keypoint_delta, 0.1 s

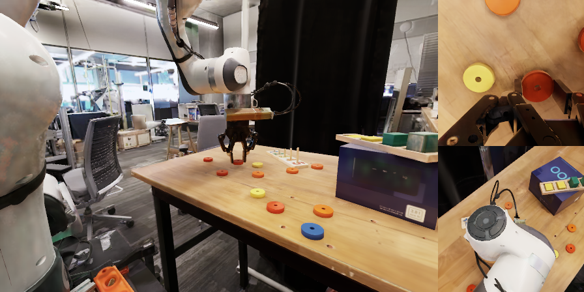R 58 202 705, 1 100 1, -99 1 -16, 36. Camera 232, -1 21 98, 100 3 0

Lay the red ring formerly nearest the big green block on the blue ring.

R520477416463500490535500502
